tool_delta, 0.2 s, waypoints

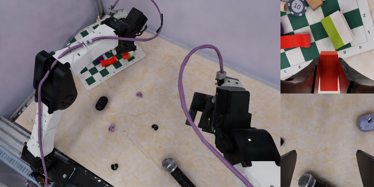R 216 562 158, 16 81 56, 96 -1 -26, 87. L -68 649 500, -19 78 60, 96 0 29, 24. Camera 753, 1 92 40, 100 -1 0

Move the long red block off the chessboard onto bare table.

R500500500500500500500 L477528496500501500476
